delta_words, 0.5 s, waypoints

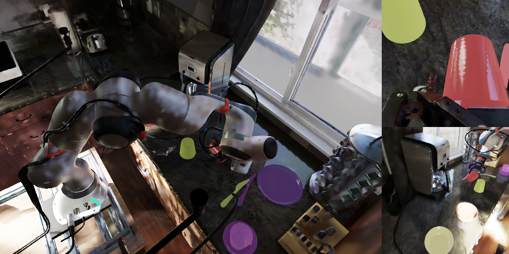R 133 872 607, -36 78 51, 80 -2 60, 88. Camera 915, 0 76 65, 100 0 0

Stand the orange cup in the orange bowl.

R right 5 down 8 away 1 cw 1 tipleft 1
